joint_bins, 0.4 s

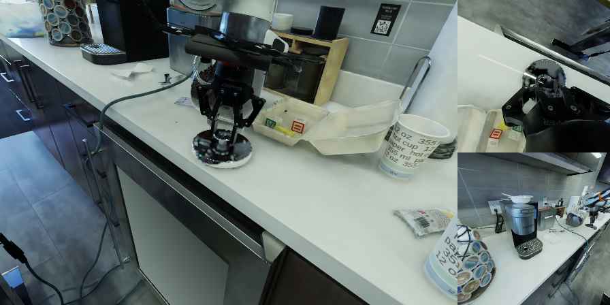R joints -4 39 -35 -91 14 116 -65, 533 -379 43, -21 -5 -98, -40 92 3, 41. Camera 202 -666 297, 64 52 -56, 67 -74 9

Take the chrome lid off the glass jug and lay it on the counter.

127 129 129 128 128 129 128 5
